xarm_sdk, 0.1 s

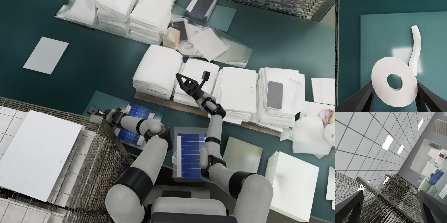R 599 33 262, 45 74 50, 58 18 -79, 69. L 433 408 68, 26 56 -79, 93 -38 4, 49. Camera 25 52 1212, 38 2 -92, 5 -100 0
right.set_servo_cartesian([599.0, 32.5, 261.5, -57.5, -20.2, -44.0])
right.set_gripper_position(653)
left.set_servo_cartesian([433.0, 407.8, 68.2, 177.4, -38.1, 69.4])
left.set_gripper_position(466)

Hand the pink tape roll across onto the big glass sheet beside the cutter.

right.set_servo_cartesian([599.0, 32.7, 261.6, -57.5, -20.2, -44.1])
right.set_gripper_position(661)
left.set_servo_cartesian([427.8, 413.7, 67.5, 179.7, -39.6, 67.0])
left.set_gripper_position(66)
